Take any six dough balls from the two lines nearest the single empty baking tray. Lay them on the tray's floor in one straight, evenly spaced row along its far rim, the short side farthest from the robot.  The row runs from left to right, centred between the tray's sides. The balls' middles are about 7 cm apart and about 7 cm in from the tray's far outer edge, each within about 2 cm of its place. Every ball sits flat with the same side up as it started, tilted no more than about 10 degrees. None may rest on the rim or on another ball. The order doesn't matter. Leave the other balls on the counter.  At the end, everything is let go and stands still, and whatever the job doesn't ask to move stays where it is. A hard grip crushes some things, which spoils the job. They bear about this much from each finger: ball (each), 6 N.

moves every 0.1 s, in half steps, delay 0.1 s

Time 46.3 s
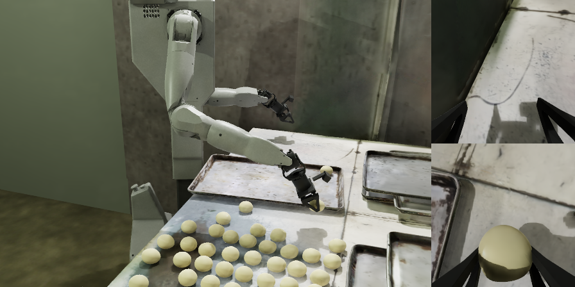C520 R602705629552585501501501400054e477634669 L615691869577563510501514401090e464657856 E500544

R547490628500456498500
R549488626500456498500
R557480629500456496500
R557480629500456496500
R557484629500458498500
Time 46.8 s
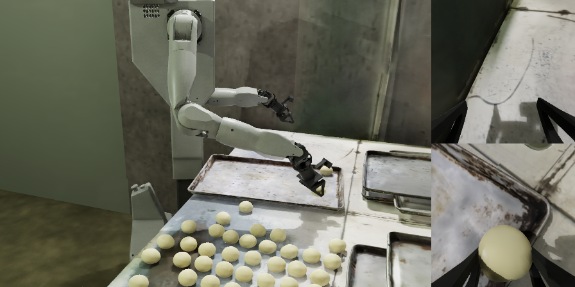C520 R611706663547586521539501408054e482633669 L615691869577563510501514401090e464657856 E500544

R557484629500458498500
R558482631500460496500
R560482631500464496500
R558486633502468496500
R556488641504468498500
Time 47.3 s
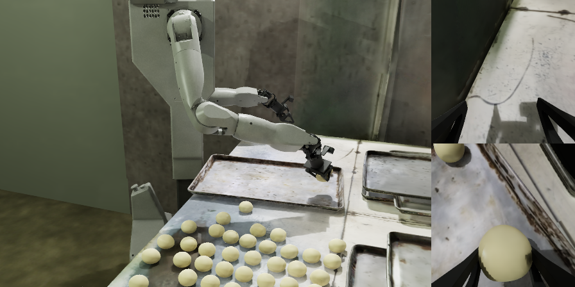C520 R623705695537586536570500428054e497632673 L615691869577563510501514401090e464657856 E500544

R554500638502478498500
R558510635502490498500
R542538602
R525564569
R511564530
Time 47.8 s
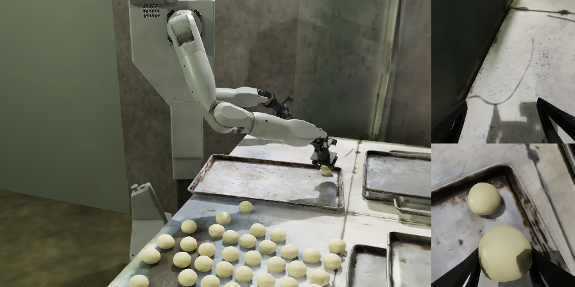C520 R634709726532585542579500439054e512636687 L614691869577563510501514401090e464657856 E500544

R500560504
R500536500
R500522500
R502506504
R504500502
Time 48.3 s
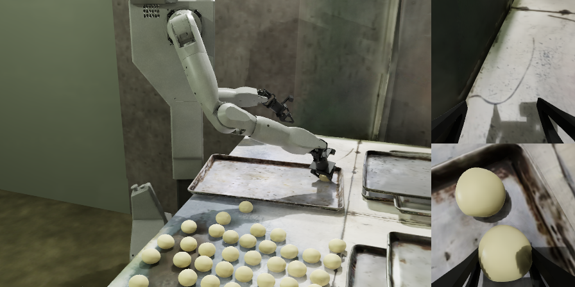C520 R634720727531585542579501439054e515638694 L614691869577563510501514401090e464657856 E500544

R504498502
R504498502
R504498502
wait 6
R500496500500500500535
R500492500500500500535
R498470500500500500523
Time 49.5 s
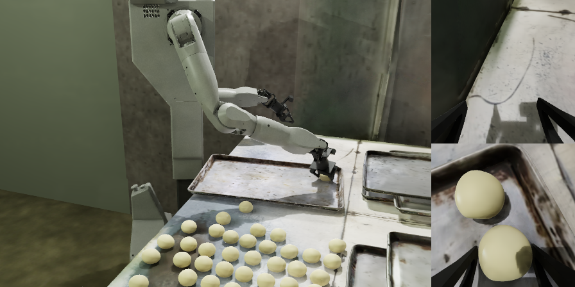C520 R634720728532585542579501439075e515638693 L614691869577563510501514401090e464657856 E500544

R498448500
R489424479
R480412461
R456428420500514502500
R431456387498524502500
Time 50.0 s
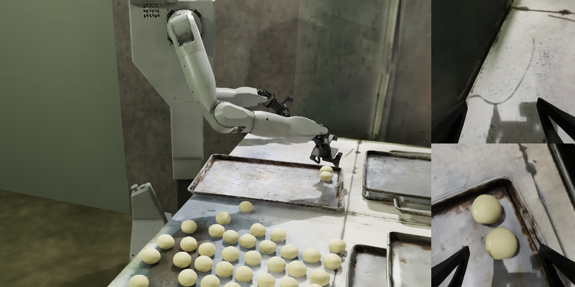C520 R635701725535583543578499438088e510636686 L614691869577563510501514401090e464657856 E500544

R408494368498532504500
R396514365498534508500e379498440
R396516361500540506500e376500454
R394512357500544504500e374500462
R391512345500550504500e369500472
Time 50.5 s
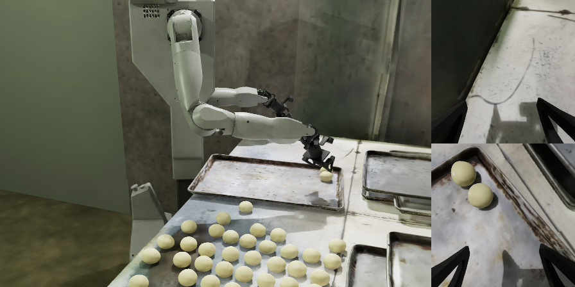C520 R621696698544584533561499421088e490635673 L614691869577563510501514401090e464657856 E500544

R384514332500554506500e367502482
R378516324500558506500e366504492
R374516320500562506500e370506504
R370518320500564506500e377508512
R370520326502562506500e389510521
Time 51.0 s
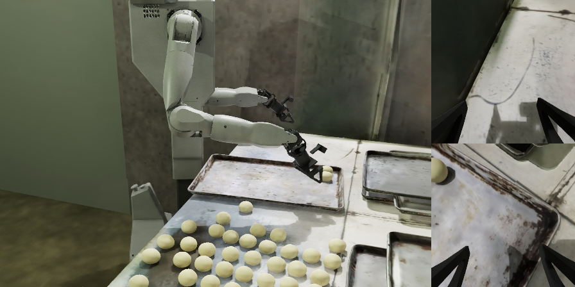C520 R606695668553583516531499405088e471635671 L614691869577563510501514401090e464657856 E500544

R372522332502558506500e403508524
R383522348502552506500e423506522
R401522381504540504500
R417520398504532504500
R421512388502530502500
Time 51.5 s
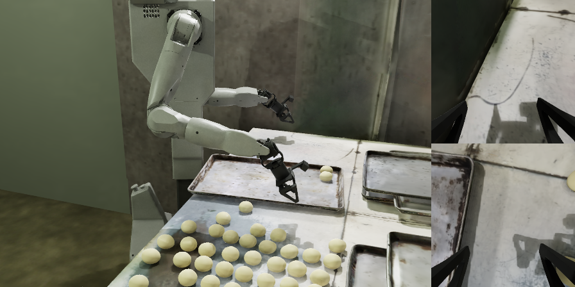C520 R581697630554584493488500401088e453636675 L615691869577563510501514401090e464657856 E500544

R421508381502528502500
R428510393502518502500e477472469
R434520409500508504500e478462457
R449526430
R464530448
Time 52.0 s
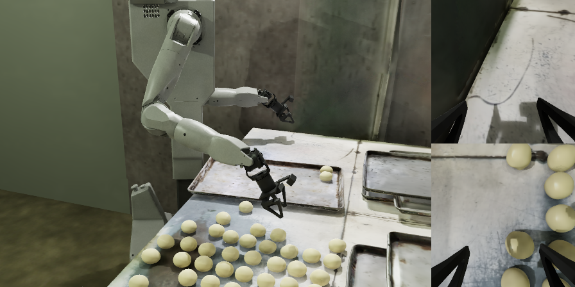C520 R565699604551584484471500404088e449633672 L615691869577563510501514401089e464657856 E500544

R481528473
R490526492
R498516504
R502504504e498494492
Re496492492
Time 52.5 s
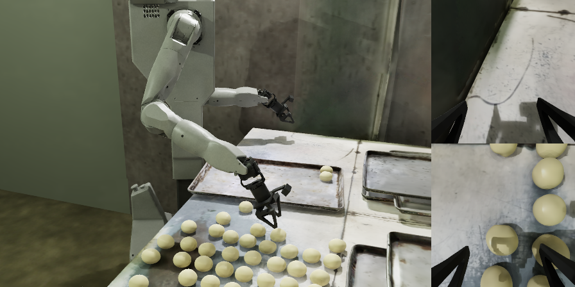C520 R561705599551585484471500404088e449631669 L615691869577563510501514401089e464657856 E500544

hold
R498498498
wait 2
R498516498502500500495
R500532498502500500495
R502554498500500500495
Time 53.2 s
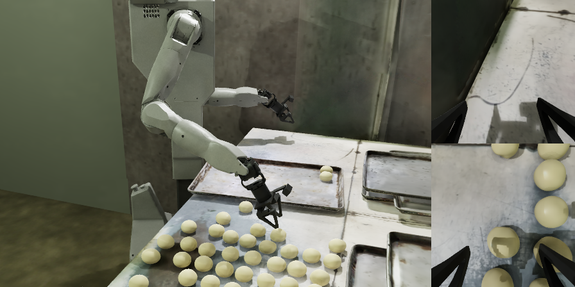C520 R561706598551585484471500404085e450631668 L615691869577563510501514401089e464657856 E500544

R508562504500500500495
R510554504502500500495
R506544502502500500495
R506526500500500500495
R504516502500500500495
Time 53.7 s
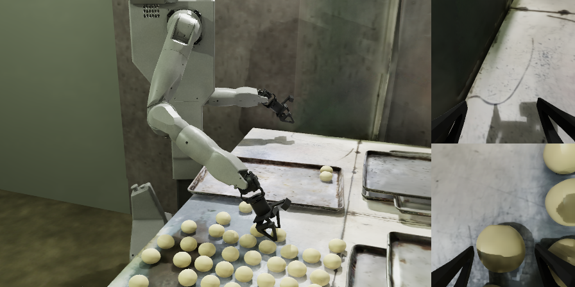C520 R561719598550585484470500404075e455633670 L615691869577563510501514401089e464657856 E500544

R504508502500498498495
R502506502500498500495
R500504504502498500495
R502502504502500500495
R502502502500500500495
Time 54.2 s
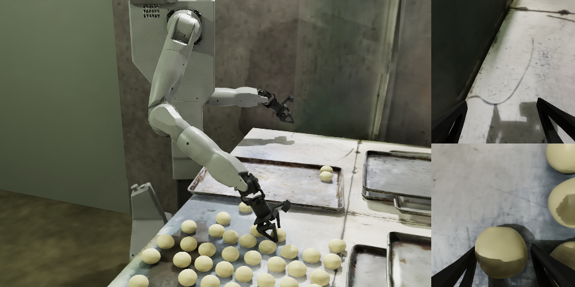C520 R562720598551585485471500404065e456633670 L615691869577563510501514401089e464657856 E500544

hold
hold
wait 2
R498502502500500500492
R500502502500500500492
hold
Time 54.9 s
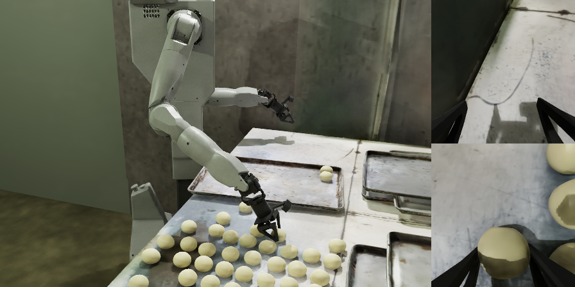C520 R562720598551585485471500404056e456634670 L615691869577563510501514401089e464657856 E500544

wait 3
R500490500
R500480500
R500454502
R502428502
R523424535500494500500
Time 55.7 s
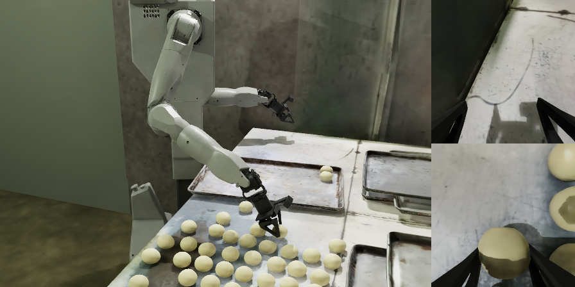C520 R563715600551585485471501404055e454633670 L615691869577563510501514401089e464657856 E500544

R545432572500486500500
R568456607502474498500
R577476621500466498500
R577490625500460500500
R581486618500458498500
